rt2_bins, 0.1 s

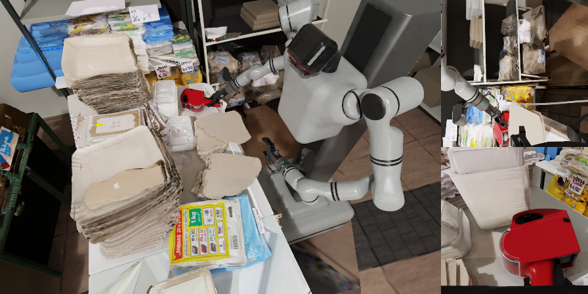R 245 -476 39, 64 -31 -70, -45 -89 -1, 50. L 118 -34 120, 0 -93 -37, 0 37 -93, 65. Camera 503 510 957, -19 -57 -80, -95 31 0

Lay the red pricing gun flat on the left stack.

0 126 128 132 126 122 128 220 128 128 128 128 128 128 0
